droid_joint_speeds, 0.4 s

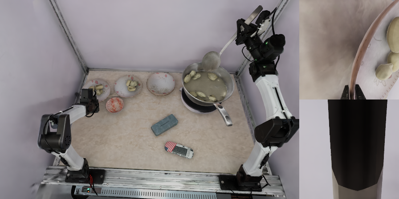R joints 1 113 121 12 -22 12, 576 -320 529, 86 40 31, 44 -90 -6, 9. L joints 2 99 53 -5 -6 -96, 424 429 52, 61 12 -78, 77 13 62, 5. Camera -127 42 965, 54 4 -84, 5 -100 -1

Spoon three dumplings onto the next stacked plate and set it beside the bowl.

[0.00, 0.00, 0.00, 0.00, 0.00, 0.00, 1.00, 0.00, 0.04, -0.03, 0.04, 0.01, -0.01, 1.00]
